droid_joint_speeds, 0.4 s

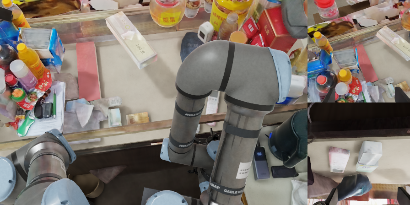R joints -91 -140 -148 -105 -100 -10, 374 -328 99, 83 16 -53, -21 98 -5, 87. L joints -45 -54 -111 -85 69 41, 379 290 675, 48 -3 -88, -1 -100 2, 87. Camera -52 -211 1303, 39 7 -92, 19 -98 0

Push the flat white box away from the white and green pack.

[0.19, -0.24, 0.01, 0.26, 0.21, 0.19, 0.00, 0.00, 0.00, 0.00, 0.00, 0.00, 0.00, 0.01]
